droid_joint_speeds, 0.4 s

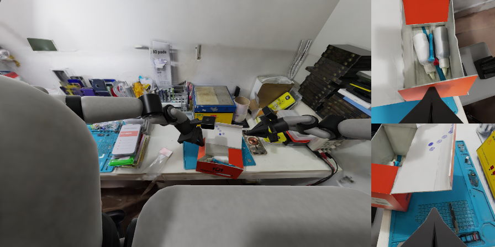R joints -57 72 -82 -87 47 -31 -57, 416 -215 124, 5 85 -53, 100 -6 0, 0. L joints -61 58 -76 -124 25 18 -47, 349 1 138, -19 -60 -78, -96 29 1, 0. Torso joints 608. Base. Camera 65 62 549, 70 0 -72, 1 -100 0

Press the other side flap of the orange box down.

[0.35, -0.25, 0.27, 0.40, 0.22, -0.28, -0.32, 1.00, -0.06, -0.39, -0.15, 0.03, -0.15, 0.48, 0.17, 1.00, 0.000, 0.000, 0.000, 0.000]
